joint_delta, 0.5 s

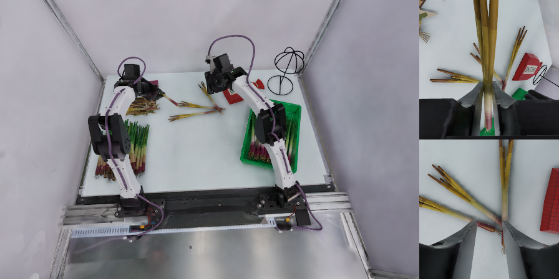R joints 26 138 132 -43 -6 6, 528 -23 128, 54 39 -75, 42 -89 -16, 34. L joints -1 116 95 -31 16 -58, 511 223 140, 59 -29 -75, 57 -52 64, 12. Camera -169 13 963, 45 -1 -89, -5 -100 -1

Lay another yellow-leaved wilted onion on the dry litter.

R508527433579560430500 L547599653318322359499
